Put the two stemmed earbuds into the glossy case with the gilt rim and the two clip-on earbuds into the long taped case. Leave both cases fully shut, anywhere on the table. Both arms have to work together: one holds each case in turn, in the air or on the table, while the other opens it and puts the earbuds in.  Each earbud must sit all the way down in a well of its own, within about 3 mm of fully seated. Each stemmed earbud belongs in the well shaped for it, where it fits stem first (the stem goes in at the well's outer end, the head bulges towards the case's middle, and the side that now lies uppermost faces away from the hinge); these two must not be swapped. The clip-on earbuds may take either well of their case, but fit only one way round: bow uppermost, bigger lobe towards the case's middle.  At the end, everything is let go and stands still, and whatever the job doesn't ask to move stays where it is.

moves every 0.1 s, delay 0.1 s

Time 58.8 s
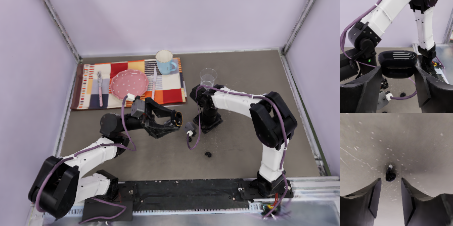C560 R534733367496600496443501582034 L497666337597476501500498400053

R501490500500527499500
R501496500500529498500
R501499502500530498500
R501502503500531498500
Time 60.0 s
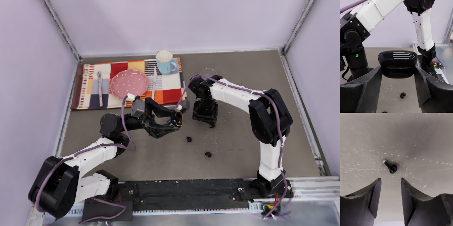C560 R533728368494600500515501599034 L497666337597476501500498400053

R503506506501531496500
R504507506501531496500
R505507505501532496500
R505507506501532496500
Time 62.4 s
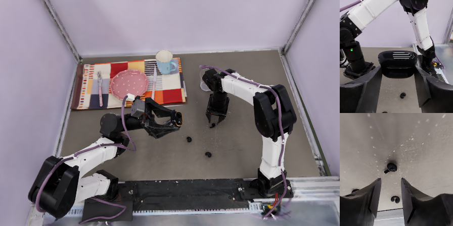C560 R539730369503600500594497466034 L497666337597476501500498400053

R507501506506531497500
R507501506506532497500
R507501506506532497500
R507500505506532497500
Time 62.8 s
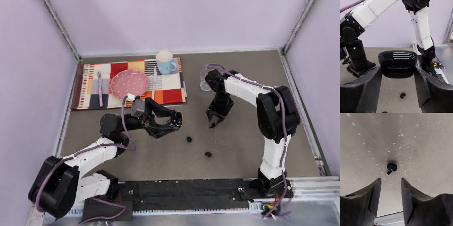C560 R539730368504600501581497441034 L497666337597476501500498400053

R507500506506528497500
R507501506506524497500
R507501507505516496500
R507502506505510496500
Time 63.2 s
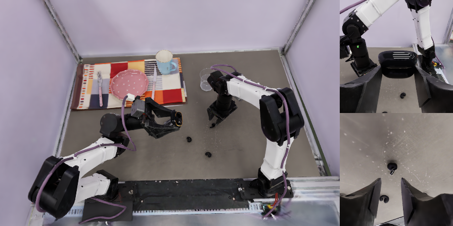C560 R539729368505600501564498423034 L497666337597476501500498400053

R507502506504505496500
R507502505504503496500
R507501505504502497500
R507501504504502497500
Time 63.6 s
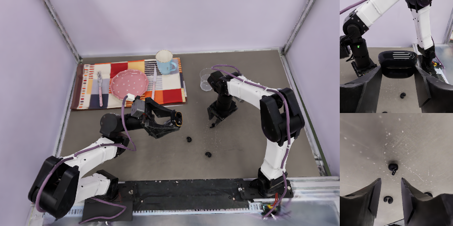C560 R539730368505600502560498420034 L497666337597476501500498400053

R506501504503501497500
R504500504503501498500
R502500503
hold
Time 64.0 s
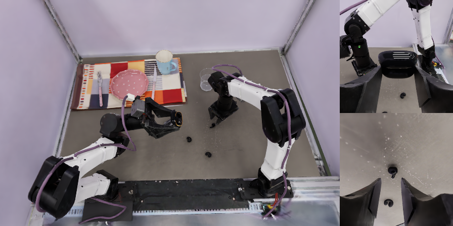C560 R541730369508600505559499419034 L497666337597476501500498400053

hold
hold
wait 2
R500502496500503498500
R500503493502507495500
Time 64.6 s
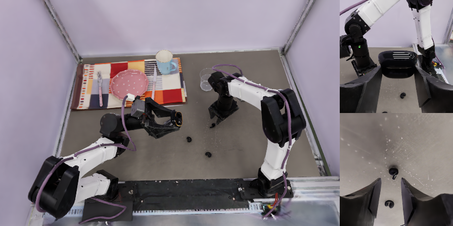C560 R541730370508599506558500419034 L497666337597476501500498400053

R500508493503509494500
R499511495504508494500
R496510497503506496500
R496510500503503497500
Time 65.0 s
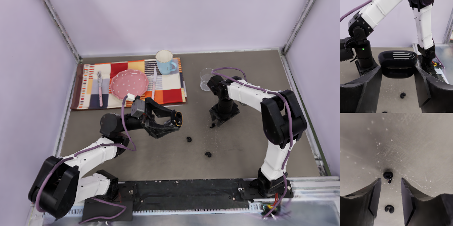C560 R542732367514599506551498414034 L497666337597476501500498400053

R496509502
R496511502
R496512501
R496514500
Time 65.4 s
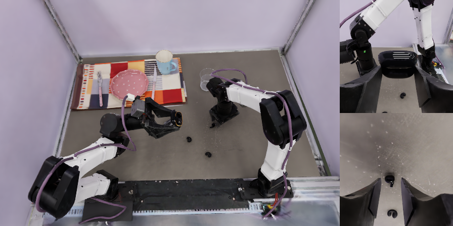C560 R542733368515599508549500413034 L497666337597476501500498400053

R497516498
R497514498
R497513497498499499500
R497511497497499499500
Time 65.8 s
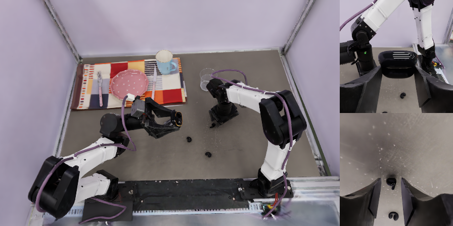C560 R542735369514598510548502413034 L497666337597476501500498400053

R498511496497499498500
R498511496497498498500
R498511496497498498500
R498510496497498498500
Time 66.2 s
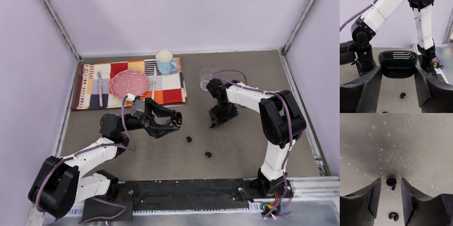C560 R542736369515598510548501412034 L497666337597476501500498400053

R498506497
R498502499
hold
hold
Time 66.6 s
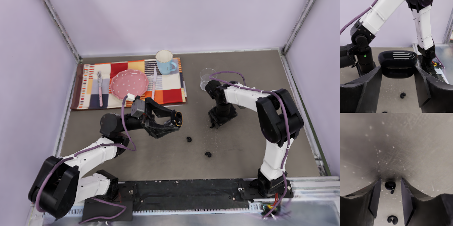C560 R542737368516598508549500413034 L497666337597476501500498400053

R497497499
R496494498
R496497498
R496500498
R498501500
hold
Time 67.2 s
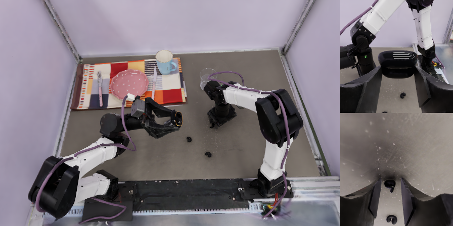C560 R541737368516598509550499413034 L497666337597476501500498400053

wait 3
R499500500
R499499500
R499499500499501501476
R499499500500501501476
R500499499499500501483
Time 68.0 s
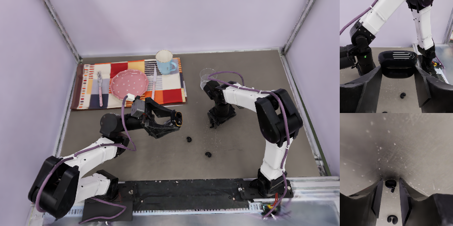C560 R541737368516598509550499413028 L497666337597476501500498400053

R500499499500500501494
R500499499500500501494
R500499499500500501494
R500499499500500501504
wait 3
R500492499
R500485499
R498472498502498504500
R496459496504496508500
R493452496509493514500
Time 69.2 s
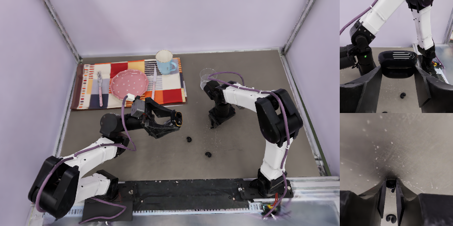C560 R541737367516598507550498413017 L497666337597476501500498400053

R491452496513489518500
R490461492514486519500
R489468493514485519500
R486471497516484520500
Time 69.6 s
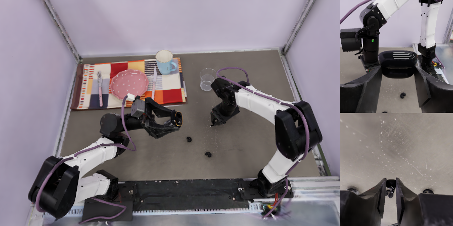C560 R539724363499598517555515418017 L497666337597476501500498400053

R485469500518483520500
R484468501520483520500
R483466503522482520500
R482465503523482519500
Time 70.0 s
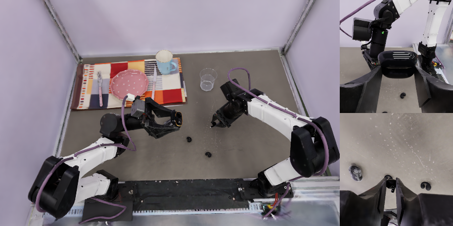C560 R537718360480594528561534428017 L497666337597476501500498400053

R482465503524481518500
R482464503525481517500
R483464503525481517500
R483463503526481516500
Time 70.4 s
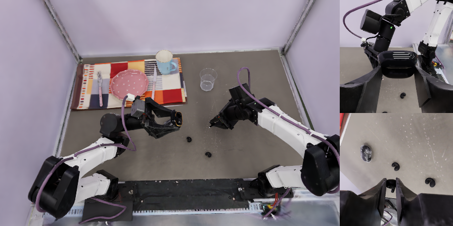C560 R534712358461584538563555445017 L497666337597476501500498400053

R483462502527481516500
R483461501528481515500
R483460501529481515500
R484459501530482515500
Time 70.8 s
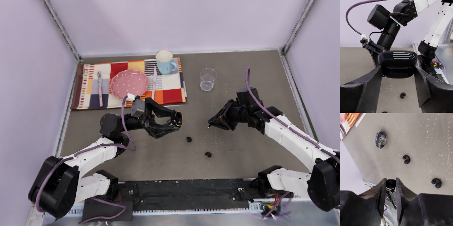C560 R531706356447572545562569462017 L497666337597476501500498400053

R484459501530482514500
R484458500531482513500
R484457500532482513500
R485457499533482512500 L500500500499499500490
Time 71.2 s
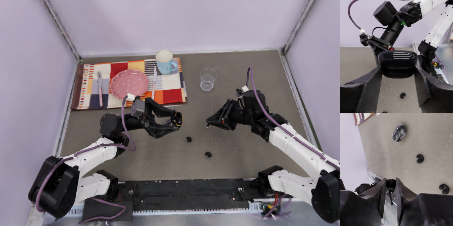C560 R528699354431554549556582489017 L497666337597476501500498400053

R486457498534482512500
R486456497535483511500
R487456496535483511500
R488455495536484511500
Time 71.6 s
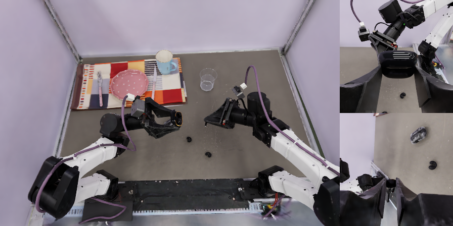C560 R525693353421538548549587511017 L497666337597476501501498400053

R488455494536484510500
R488455493537485510500
R489455493537485509500
R490456492538486509500
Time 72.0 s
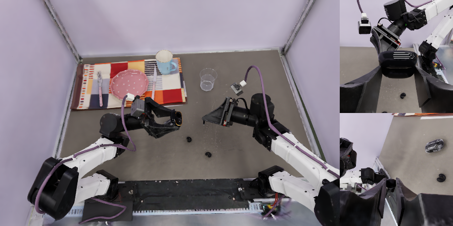C560 R522685351412518544537584539017 L497666337597476502502497400053

R490456490538486509500
R490458489538487508500
R490459488538487508500
R489461487538487507500
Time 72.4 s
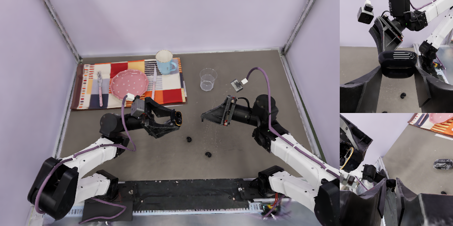C560 R520678350408503538528575560017 L497666337597476502502497400053

R489463486537488507500
R490464486537488506500
R491465485537489506500
R492465486538490506500
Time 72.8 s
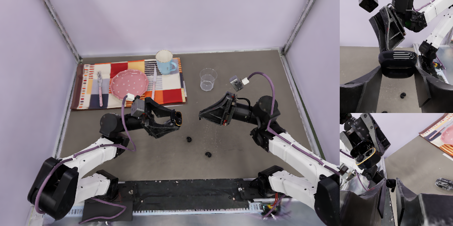C560 R517670348404489527517557580017 L497666337597476503502497400053

R492465486536491506500
R494469489531493506500
R495469490528494506500
R495470492526495506500
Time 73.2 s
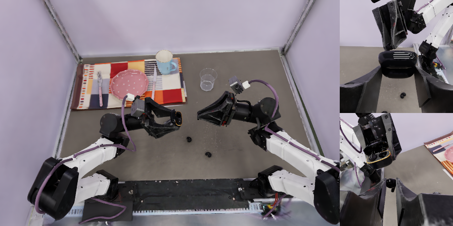C560 R515665344403481514506535593017 L497666337597476503502497400053

R495470492525496505500
R495470492524496505500
R497473494521497505500
R497475494520497505500
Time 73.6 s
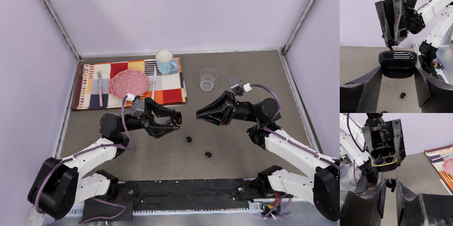C560 R514662342403477507502521598017 L497666337597476503502497400053

R496476495520497504500
R496476495518498504500
R497477496516498504500
R498481497512499504500
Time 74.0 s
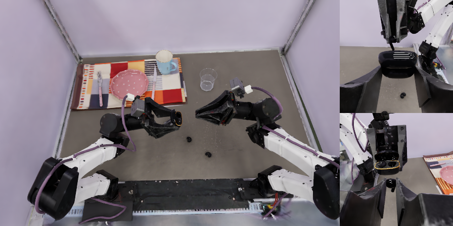C560 R513660341403475502499512599017 L497666337597476503502497400053

R499483497510499503500
R499484498509500503500
R499484498509500503500
R499486498508500503500
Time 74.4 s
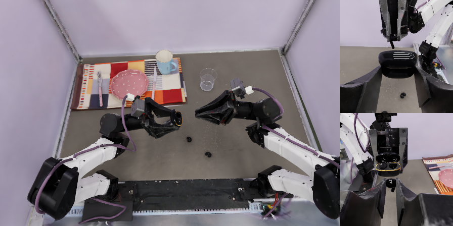C560 R513658341403474501499508600017 L497666337597476503502497400053

R499490499506500502500
R500495499503500501500
hold
hold
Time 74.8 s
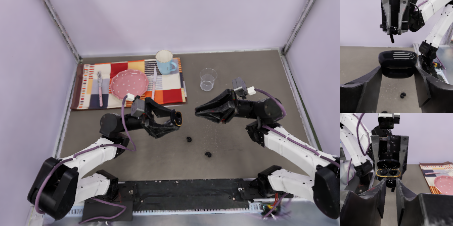C560 R513655341404472499498501600017 L497666337597476503502497400053

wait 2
R494500501
R488499501
R479498503498500499500
R474500508496501499500
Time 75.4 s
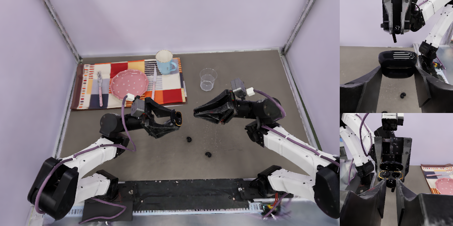C560 R511654339404472495495499600017 L497666337597476503502497400053

R480503512495504499500
R481505514495505498500
R484504514496506498500
R485501512497505499500
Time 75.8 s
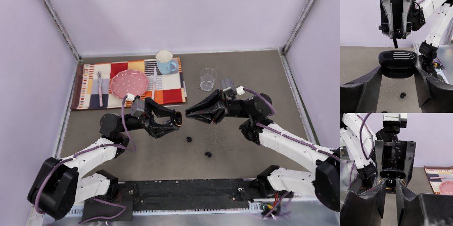C560 R504653339404473493493500600017 L497666337597476503502497400053

R486504512497505499500
R488506512496505499500
R489505511497505499500
R492503510497504499500
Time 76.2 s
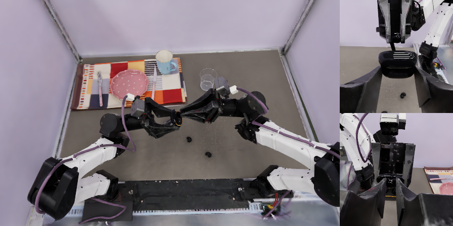C560 R501653339404473494494500600017 L497666337597476503502497400053

R494505509498504500500
R495508509498504500500
R496509508497504500500
R497508507498503500500
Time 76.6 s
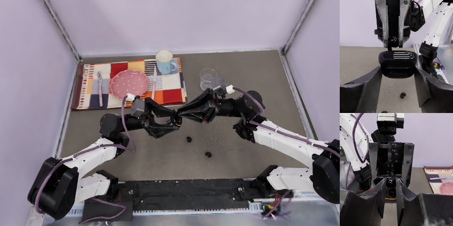C560 R498654340404474495495501600017 L497666337597476503502497400053

R499508506498503500500
R499508506498503500500
R499508506498503500500
R499508505498503500500
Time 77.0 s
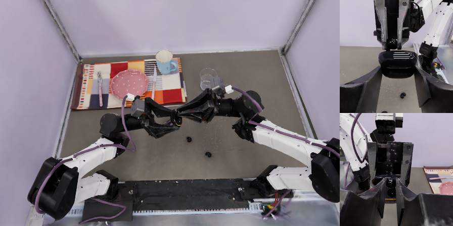C560 R498655340404474495495501600017 L497666337597476503502497400053

R499508505498503500500
R500508505498503500500
R500508505498503499500
R500508505498503499500
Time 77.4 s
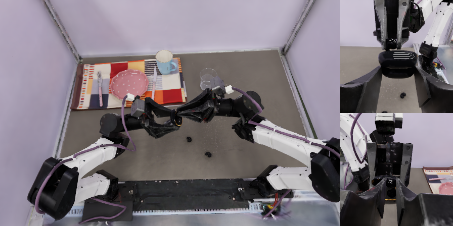C560 R498655341404473496496501600017 L497666337597476503502497400053

R500506504
R500505503
R500503501
hold
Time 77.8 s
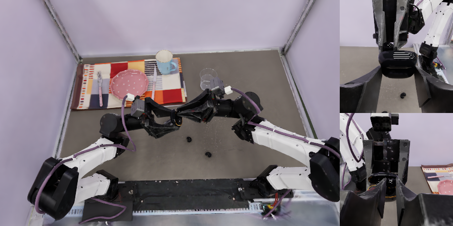C560 R498656342404474499498502600017 L497666337597476503502497400053

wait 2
R500501499
R499502499
R499504499
R499505498
R499505498
R499504499
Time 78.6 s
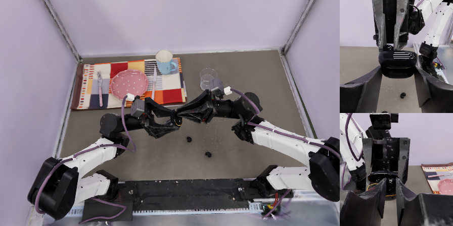C560 R498657342403474499498503600017 L497666337597476503502497400053

R499502500
hold
hold
hold
R499499500501499501514
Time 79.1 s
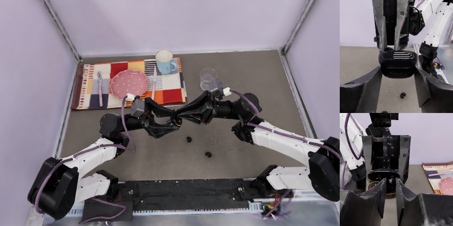C560 R498658341403475499498503600017 L497666337597476503502497400053

R499499500501499501509
R499499500500499501507
R500498498
R501498497
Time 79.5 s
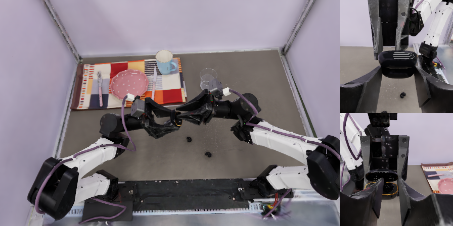C560 R497659342404474499498502600026 L497666337597476502501497400053

R501499498
R501500498
R500500498
hold
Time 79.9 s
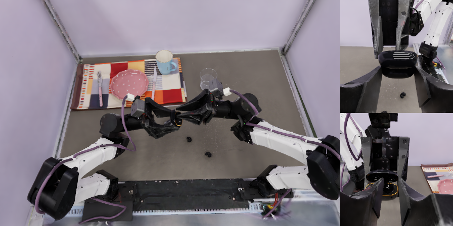C560 R497658342404473499498502600026 L497666337597476502501497400053

R502498499
R503495499
R508493498500500497500
R512489497501501495500
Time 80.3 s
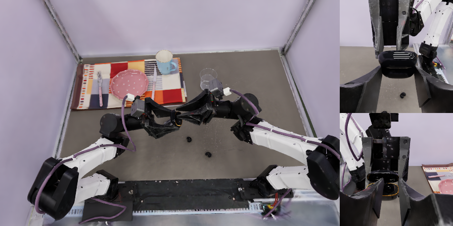C560 R497658342404473498498503600026 L497666337597476502501497400053

R516490495501500491500
R517490494502500489500
R515495496502500488500
R513501497501500488500
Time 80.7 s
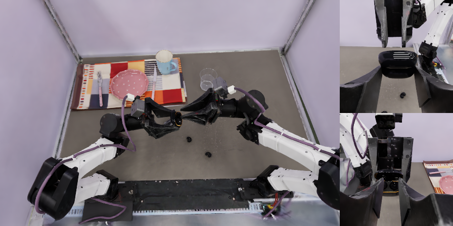C560 R501656340402478498497503600026 L497666337597476502501497400053

R510504498500500490500
R510504499500500491500
R510501498501500492500
R512497498503500492500
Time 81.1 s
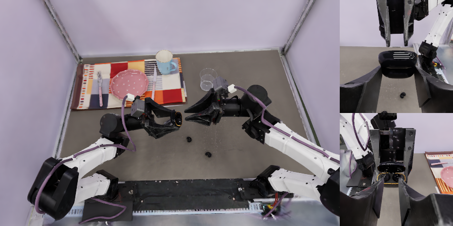C560 R504657339401489497497505600026 L497666337597476502501497400053

R511494497504500494500
R508494498504500496500
R505495498503500498500
R503495499
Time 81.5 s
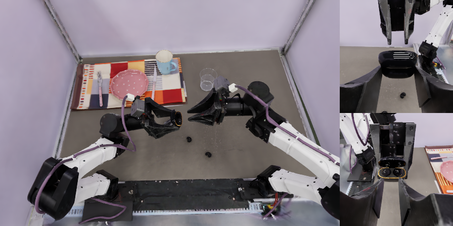C560 R506657338400494498497505600026 L497666337597476502502497400053

R503492500503500500500
R503491500504500500500
R503491500504500500500
R502493500503500501500
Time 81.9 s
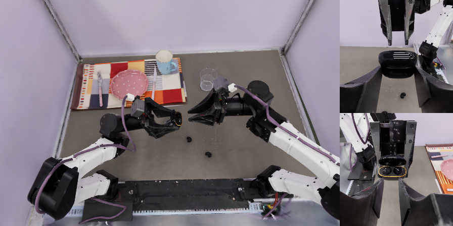C560 R506658338400495497497505600026 L497666337597476502502497400053

R501497499
hold
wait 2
R494497501499501495494
R488493501499502491494
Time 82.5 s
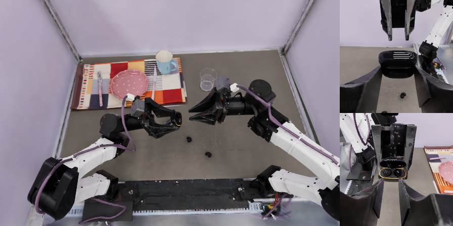C560 R507656338400495497497502600025 L497666337597476502502497400053

R480487502499502483495
R473490503498502476500
R470502505496503470500
R472514506495504465500
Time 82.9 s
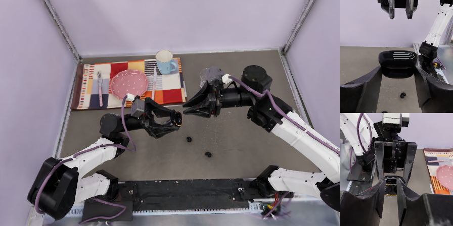C560 R500644338400504495495498600020 L497666337597476502502497400053

R475525504495505463500
R479528502496505463500
R485533500497504467500
R490535499498503472500
